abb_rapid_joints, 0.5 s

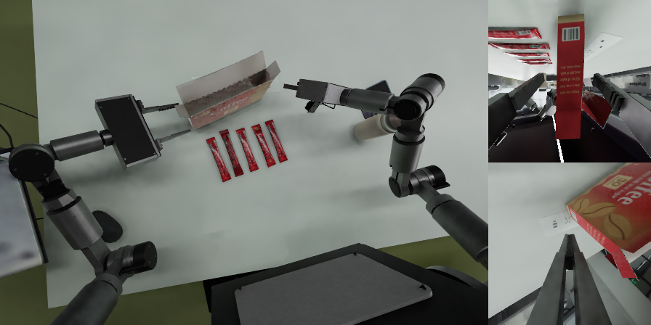R joints 127 -79 -103 -98 35 90 -145, 567 -164 116, 54 42 -73, 4 85 52, 0. L joints -103 -97 86 -105 -54 96 -115, 531 154 113, 21 -86 -45, 98 22 5, 70. Torso joints 577. Base. Camera 342 104 723, 6 -15 -99, -22 -97 13
T_ROB_R: MoveAbsJ [127.2,-79.1,-102.9,-98.1,35.0,90.0,-144.6], vmax, fine, tool0;
T_ROB_R: g_MoveTo 0.0;
T_ROB_L: MoveAbsJ [-103.4,-97.1,86.0,-105.3,-53.8,96.4,-115.2], vmax, fine, tool0;
T_ROB_L: g_MoveTo 69.8;
Set_torso [576.9];
Set_base [0.0,0.0,0.0];

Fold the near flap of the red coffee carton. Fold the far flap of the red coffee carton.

T_ROB_R: MoveAbsJ [131.5,-79.4,-103.1,-95.8,35.6,91.3,-143.9], vmax, fine, tool0;
T_ROB_L: MoveAbsJ [-107.2,-96.5,87.2,-110.8,-50.4,103.7,-124.4], vmax, fine, tool0;
T_ROB_L: g_MoveTo 52.9;
